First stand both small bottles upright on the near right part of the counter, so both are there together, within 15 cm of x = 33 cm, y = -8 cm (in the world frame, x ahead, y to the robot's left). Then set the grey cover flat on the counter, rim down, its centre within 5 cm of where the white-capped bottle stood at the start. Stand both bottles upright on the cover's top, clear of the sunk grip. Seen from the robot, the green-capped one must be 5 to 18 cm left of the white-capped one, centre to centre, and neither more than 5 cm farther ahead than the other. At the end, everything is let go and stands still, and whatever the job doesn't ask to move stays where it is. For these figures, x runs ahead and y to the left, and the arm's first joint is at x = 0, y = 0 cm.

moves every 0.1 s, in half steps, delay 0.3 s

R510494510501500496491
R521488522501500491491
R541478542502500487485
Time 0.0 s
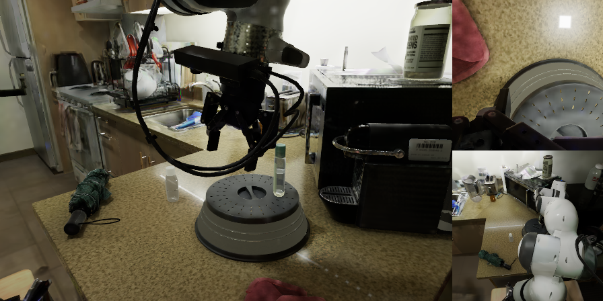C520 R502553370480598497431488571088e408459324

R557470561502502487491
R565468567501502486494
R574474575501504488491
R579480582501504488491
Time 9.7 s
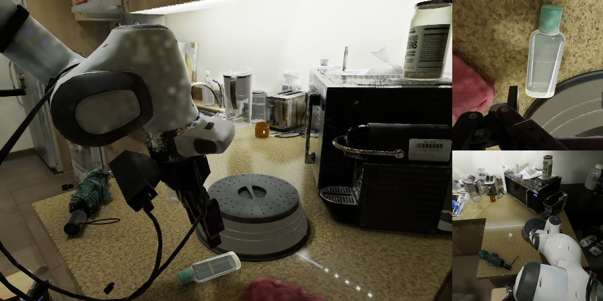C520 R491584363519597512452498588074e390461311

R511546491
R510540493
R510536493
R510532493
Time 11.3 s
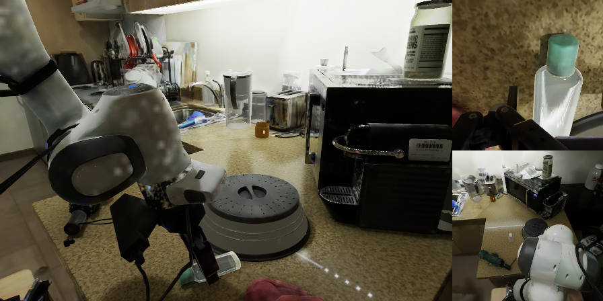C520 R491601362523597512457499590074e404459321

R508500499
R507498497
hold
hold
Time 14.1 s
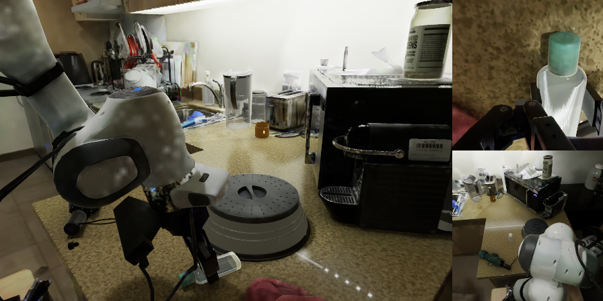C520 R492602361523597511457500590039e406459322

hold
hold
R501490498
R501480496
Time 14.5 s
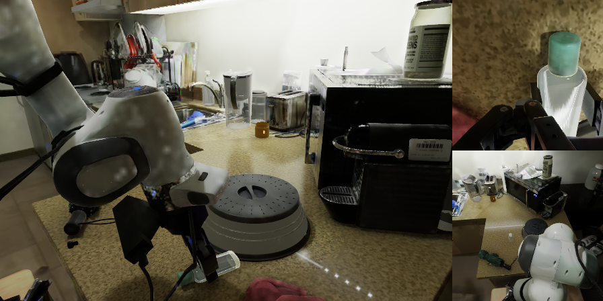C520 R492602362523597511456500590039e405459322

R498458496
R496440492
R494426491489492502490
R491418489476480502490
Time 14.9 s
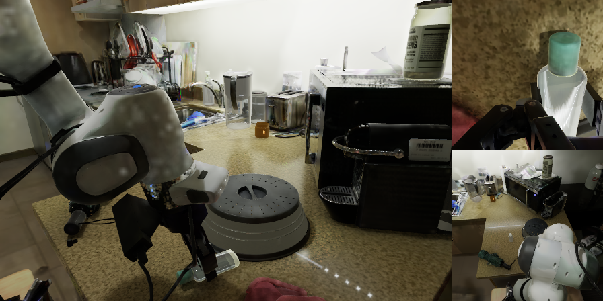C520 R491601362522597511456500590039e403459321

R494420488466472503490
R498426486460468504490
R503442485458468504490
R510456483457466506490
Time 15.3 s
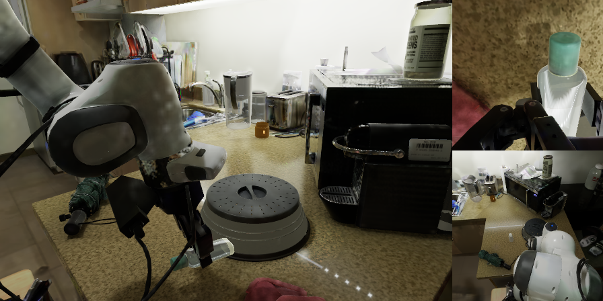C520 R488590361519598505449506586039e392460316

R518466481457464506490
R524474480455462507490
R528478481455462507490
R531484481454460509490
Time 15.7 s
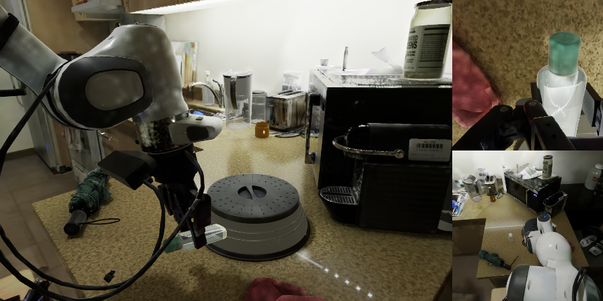C520 R487582359517598487437521574039e386461315

R532492483456460510490
R532498486455460512490
R530502489455460512490
R527504493455460512490
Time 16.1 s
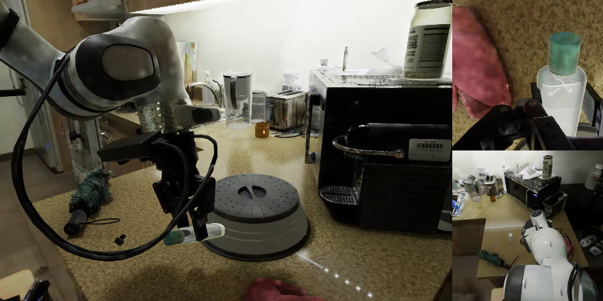C520 R487579356518594471426532559039e387460317

R524506498455460512490
R521508498453460513490
R520508500455460514490
R519508501455460514490
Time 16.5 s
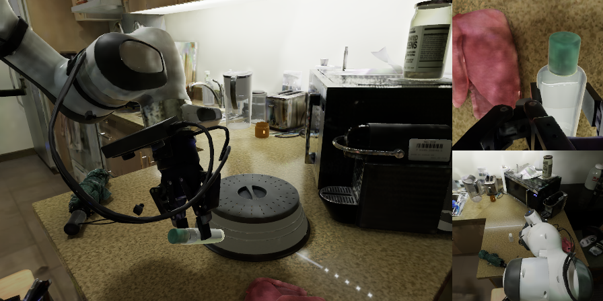C520 R488577352521587455416540537039e391460321

R519508504456460513490
R516508504456460513490
R515508506456460513490
R515508506453462513490
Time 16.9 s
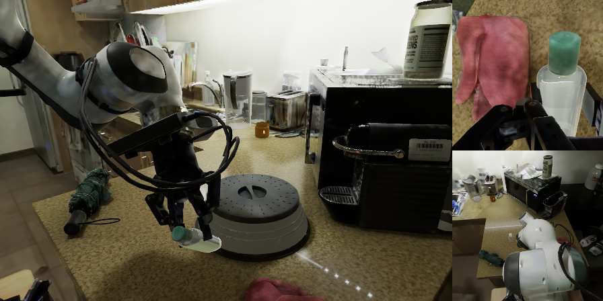C520 R489577350527576441410542513039e395459325

R514510508453462513490
R513512509455460514490
R515516511455460514490
R513518509455460514490
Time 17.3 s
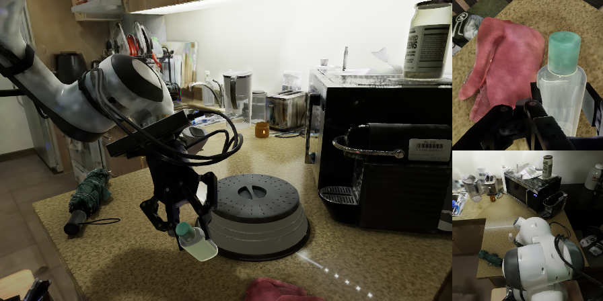C520 R489577348536563431408538488039e398459329

R510524507455462514490
R507528507452462515490
R505532506452460515490
R506536509452460515490
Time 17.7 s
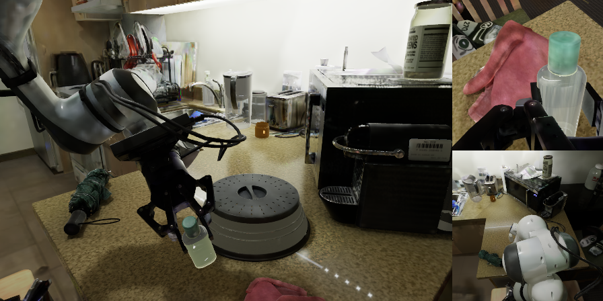C520 R490576348546549426411530465039e403459333

R506540509454460516490
R506542509454462516490
R505544511466472513490
R502548511479482509490
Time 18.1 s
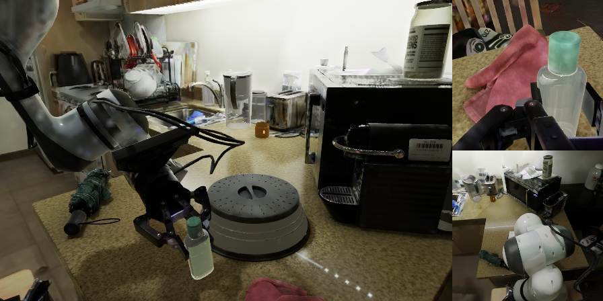C520 R491578347557535425418516445039e408460338

R503540512487488508490
R503538512494492505490
R503536512495494504490
R503532512
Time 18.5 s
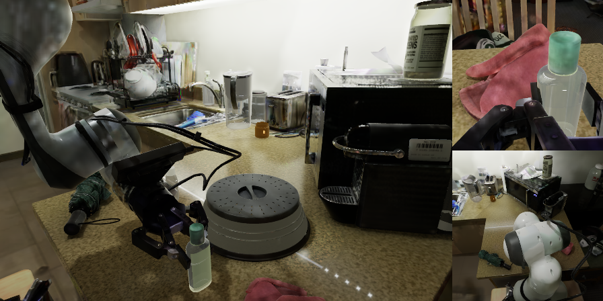C520 R491582347564526428425503434039e413462343

R505534514
R504536515
R506536516
R506536516
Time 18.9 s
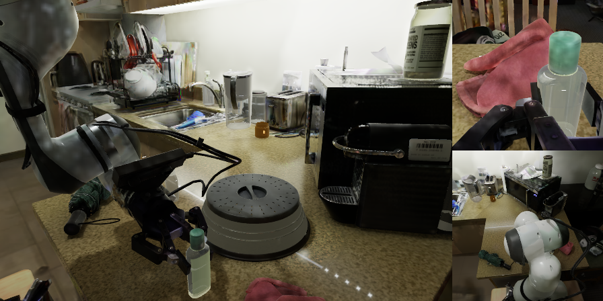C520 R491584346565525428426501433039e415463344

R507534515
R505532514
R505528514
R505526514
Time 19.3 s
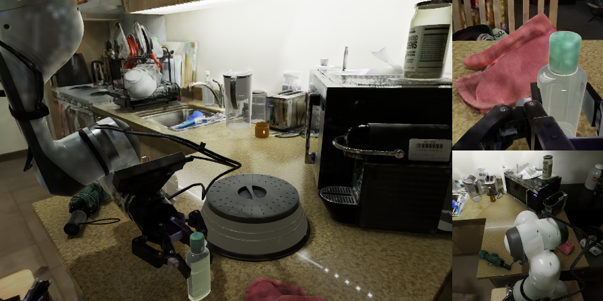C520 R491586347565525428426501433039e417463346

R506522512
R506522512
R505520511
R503516507
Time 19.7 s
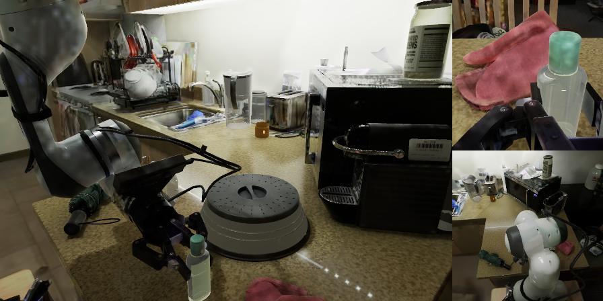C520 R491587347565525429426501433039e419464347

R503510502
R502510501
R498510499
R498510499
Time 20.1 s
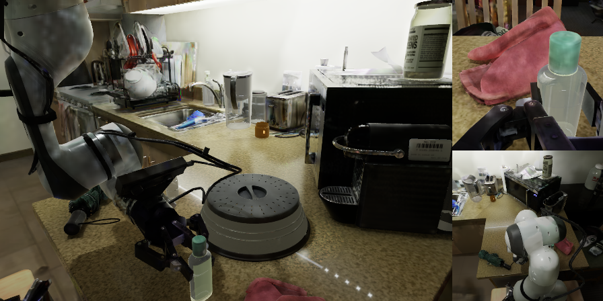C520 R491588348566524429427500432039e421465348

R497510498
R497510498
R503504500503500502529
R507496500503500502529
R507496500503500502529
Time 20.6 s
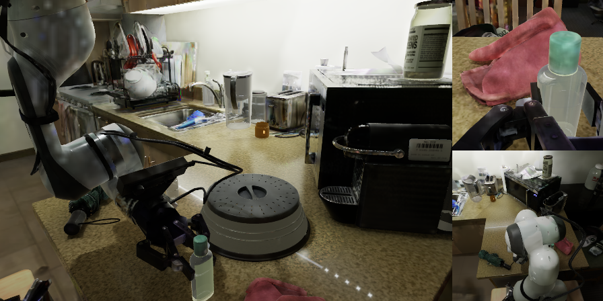C520 R492588348566524429427500432039e421465349

R506494502503500502520
R498486506503500502511
R492478511
R477456525516506512500
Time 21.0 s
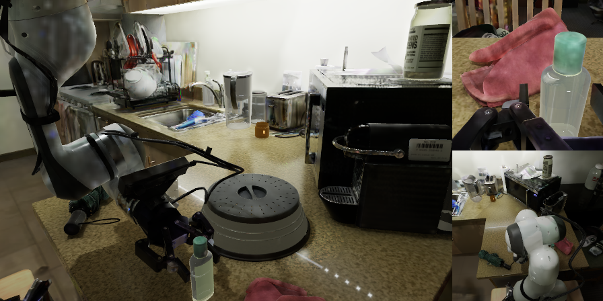C520 R492588348566523429427500432062e421465349

R463434535529512518500
R450406553540514524500
R442380564547514524500
R436380579551512525500
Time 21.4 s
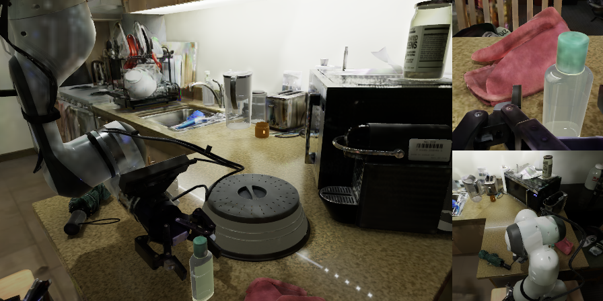C520 R492588350564526428425502434068e419464347

R431390589551512525500
R439416592547510524500
R446442592542508523500
R458464583536508521500
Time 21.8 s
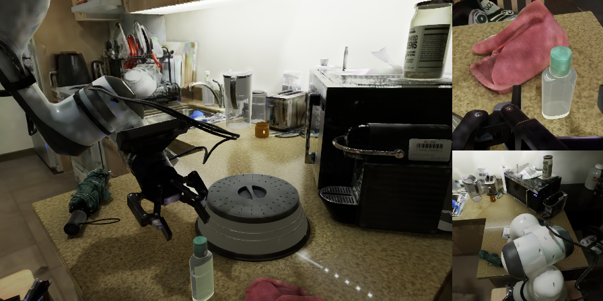C520 R485575360553547430418507443068e404460336

R465482586536508521500
R470490589536508521500
R473494596534506522500
R476496601534506522500
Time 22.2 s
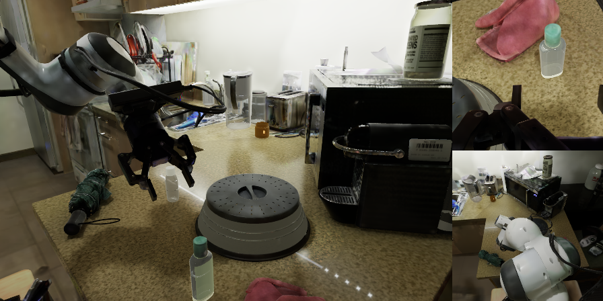C520 R477566373544565438414511451068e395459328

R479498608532506521500
R482500610532506521500
R487498589527504517500
R486498591527506517500
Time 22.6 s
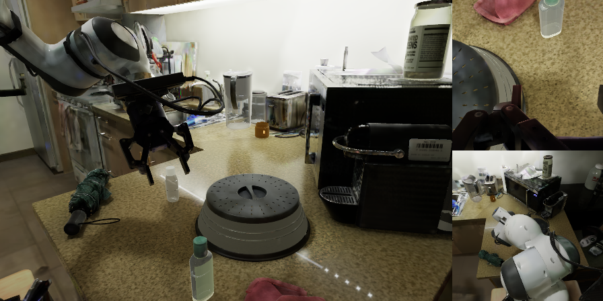C520 R474566386535577447410512458068e396459329

R485498596530506517500
R482496608533508519500
R486494584527504514500
R485498586527506514500
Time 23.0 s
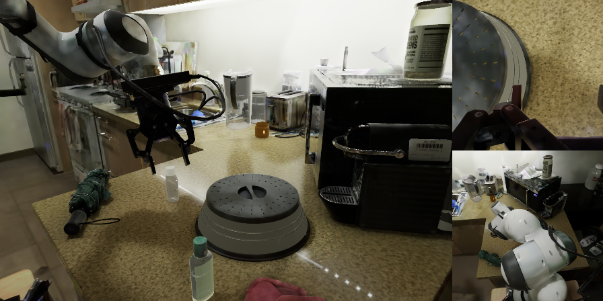C520 R472567398527585455408510463068e400459333

R482502593529506514500
R478504602533508516500
R482500580526506511500
R483504574526506511500
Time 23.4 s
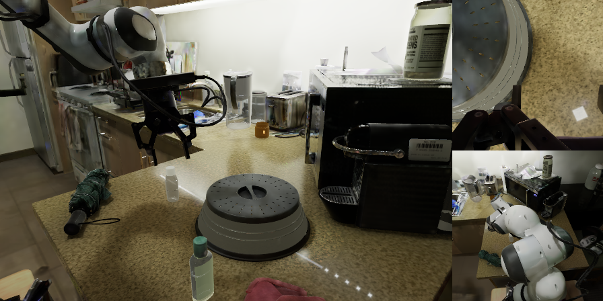C520 R470568411518592466405508469068e404460337

R485506568529508511500
R485506566529508511500
R485504558527506510500
R487498549521504508500
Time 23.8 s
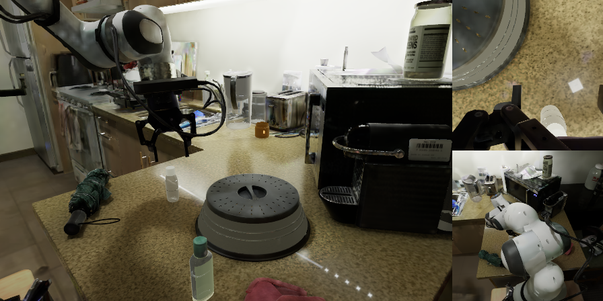C520 R468570421511596476404505474068e407460340

R488498543523504506500
R490498537523504506500
R491498533524504508500
R491500526524504508500
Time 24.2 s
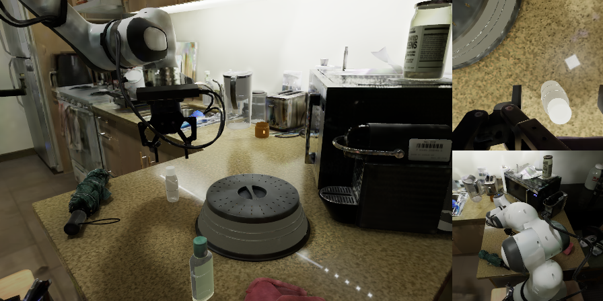C520 R467573426507598483402503478068e409461341

R489500522524502508500
R489502519523500506500
R491496516519496504500
R493492510516494502500
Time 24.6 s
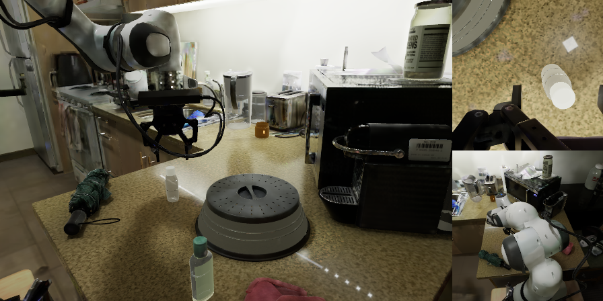C520 R467575430502599490401501484068e410461342

R494488508512494501500
R495486506510492500500
R495484506510492500500
R495484506510492500500
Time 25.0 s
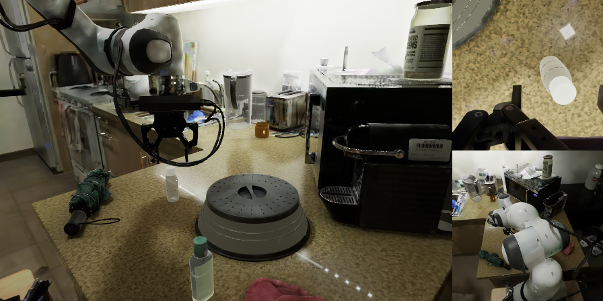C520 R466577432500600495401499486068e410461342

R495484504508494499500
R495486496506496499500
R495488494
R497492493
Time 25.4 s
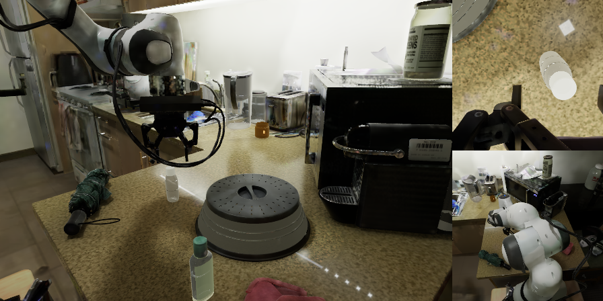C520 R466576433499600497401499484068e410461341

R499496494
hold
hold
R503504502
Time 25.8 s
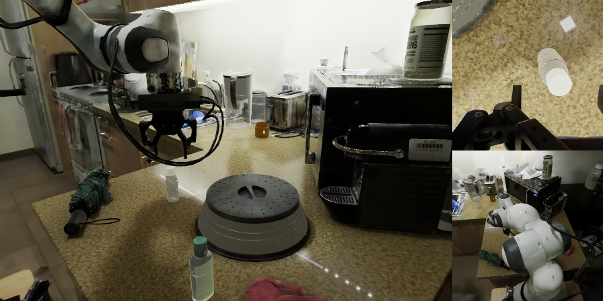C520 R465574433500600499402499483068e408461340

R502504504
R502502504
R502502504
R501502506
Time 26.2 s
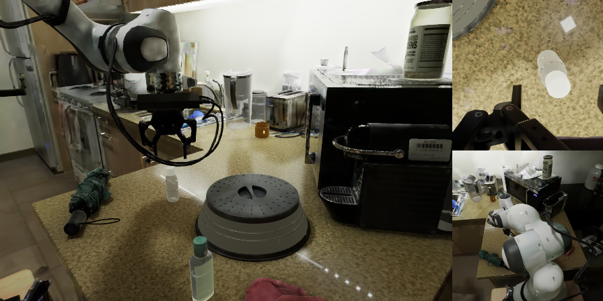C520 R465574432500600499401500483068e408460339

R501502506
R499502504
R499502504
R501502506
R501502506
R501500506
R499500504
R500498503
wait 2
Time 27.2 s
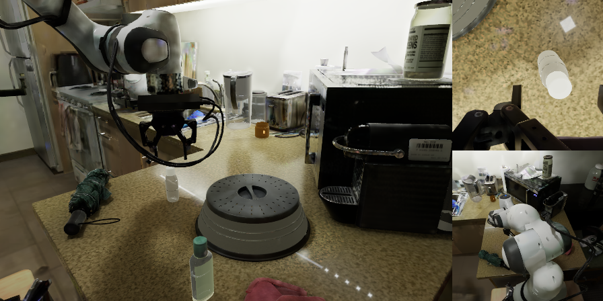C520 R465575432499600499401499483068e408460339

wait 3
R498508499
R498518499
R497540500
R499562502
R499580502
R497588498
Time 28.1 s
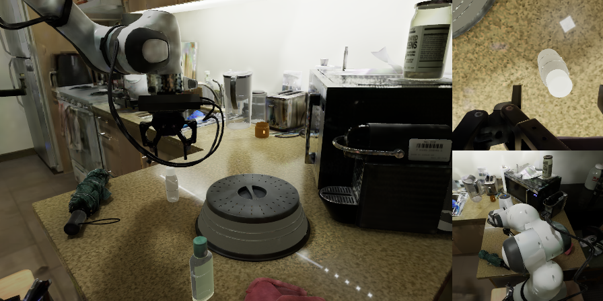C520 R465576433499600499402499483068e409461341

R498576496
R499558494
R502538494499500494500
R502524494499502494500
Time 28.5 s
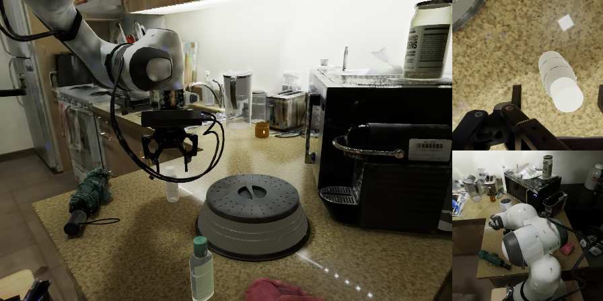C520 R465586434498600500402498483068e413462344

R501514491499502494500
R500510490499502494500
R500506490497502493460
R500506490497502493460
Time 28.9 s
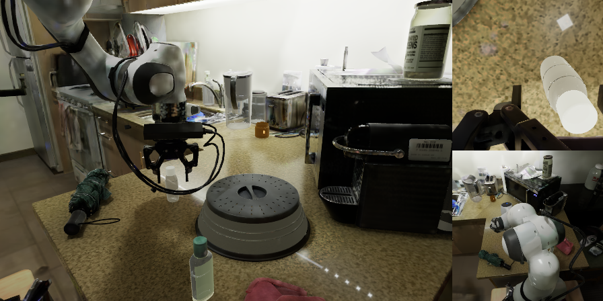C520 R465592435497600500402497482068e416463347

R500504490499502494460
R500504490499502494460
R499504492499502494460
R499502492499502494466
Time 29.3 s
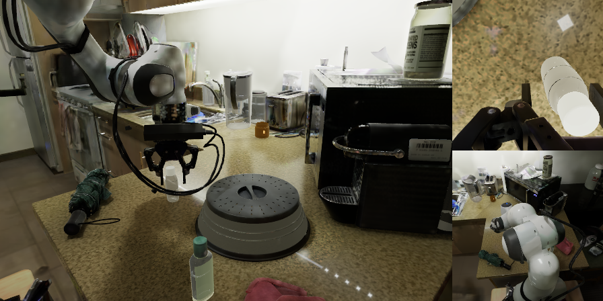C520 R465592434497600500402497482049e416463347

R499502492500500497467
R499502492500500500467
R499502492
R497502493
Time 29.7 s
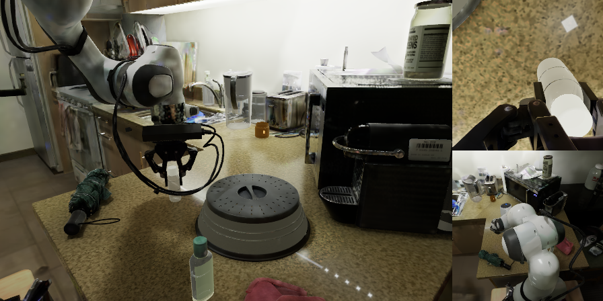C520 R465592434500600500401500483034e416463347

R497502493
R499502494
R500486493
R500470490
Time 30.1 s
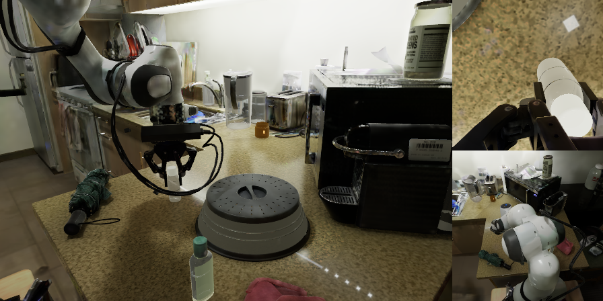C520 R465592434500600500401500483034e415463347

R502448460
R504426429
R504428409
R503438396
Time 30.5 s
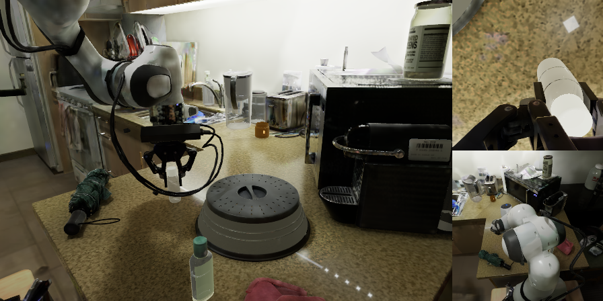C520 R465592432500600499401500483034e414463346

R500456394
R496468423
R497474426
R498476427
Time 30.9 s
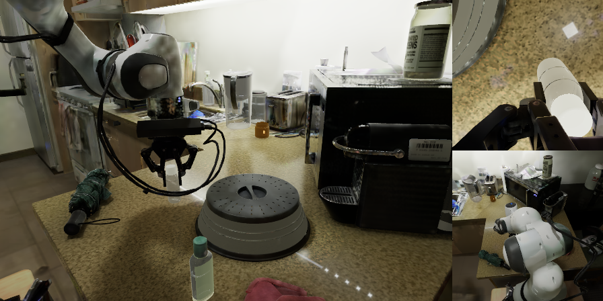C520 R467586418501600498401500485034e407460337

R502478415
R502476435
R503476431
R503474428
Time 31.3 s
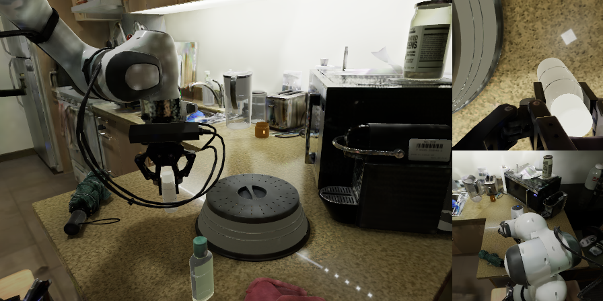C520 R467586408500600498401500485034e402459330

R505476417
R504476436
R505476432
R505480427
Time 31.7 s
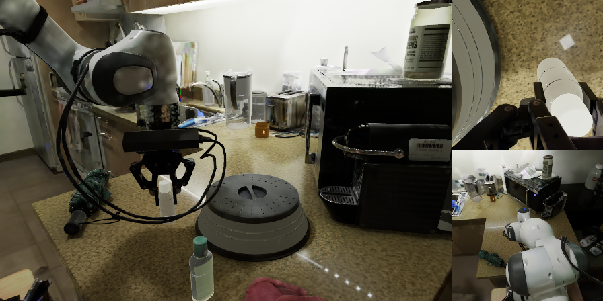C520 R468586396500600498401500485034e397459324

R510482418
R510480431
R509492443
R510500455
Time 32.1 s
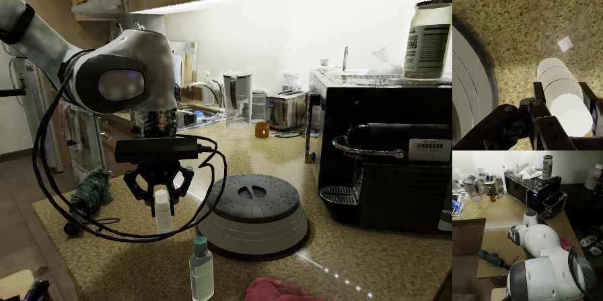C520 R468586385499600499401499485034e392460318

R510508463500494497490
R514508471501494496490
R518506478502494494490
R521498488504496495490
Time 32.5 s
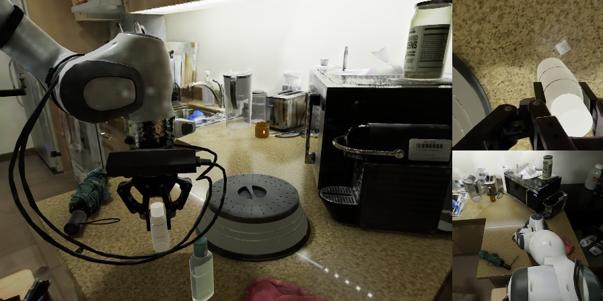C520 R467588376498600499401498485034e388460315

R522498494504496495490
R523498499504496495490
R523500502502494497490
R525498503502494497490
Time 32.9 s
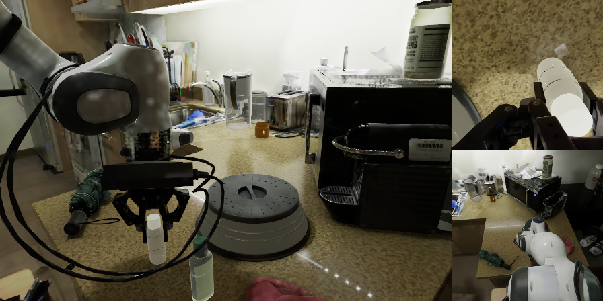C520 R466591372498600498401498485034e388461315

R526502504502494497490
R526506504502496497490
R524506505
R522506504
